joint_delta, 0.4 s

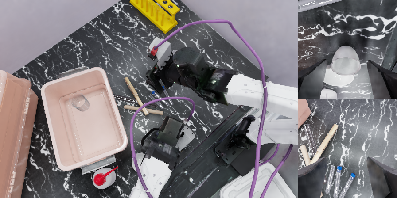R joints 15 75 39 5 -1 0, 363 -205 131, 83 23 -51, 27 -96 0, 67. L joints -66 114 82 -49 4 23, 152 -35 36, 0 -16 -99, -100 0 0, 70. Camera 152 6 776, 23 -20 -95, -66 -76 1

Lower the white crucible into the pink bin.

R500500500499500500499 L501506496511499501499
